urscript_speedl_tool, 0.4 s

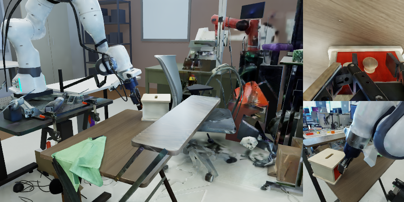R -63 363 1230, 34 94 -2, 5 0 100, 49. Camera 418, 0 26 97, 100 0 0

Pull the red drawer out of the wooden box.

speedl(in_tool([0.000, 0.000, -0.001, 0.01, 0.00, 0.00]), a=5)
rq_move(255)
